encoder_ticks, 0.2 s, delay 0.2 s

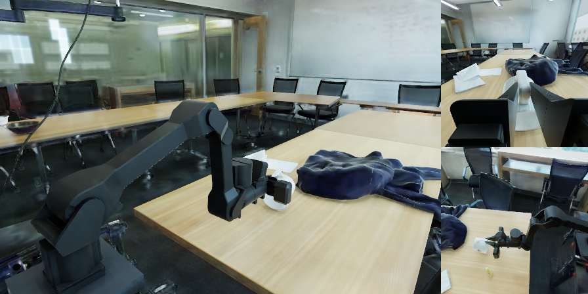R joints 3 161 76 84 0 0, 590 33 124, 100 5 -2, 5 -100 1, 13. Camera -100 -378 472, 71 64 -30, 67 -74 0
2085,3879,2911,3001,2049,2045,13

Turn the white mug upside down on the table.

2085,3878,2911,3003,2050,2044,0
